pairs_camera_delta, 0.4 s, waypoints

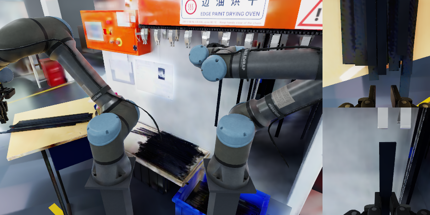R 304 -179 972, 56 3 83, 80 25 -54, 15. L -849 68 1043, 3 89 46, 24 44 -86, 24. Camera 577, -2 -89 -46

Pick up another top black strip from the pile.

R: position x=+1 y=-15 z=-11 rotation rx=+0.3 ry=+0.0 rz=-0.2 grip=-15 | L: position x=+15 y=+22 z=+15 rotation rx=+0.0 ry=+0.0 rz=-0.1 grip=-1
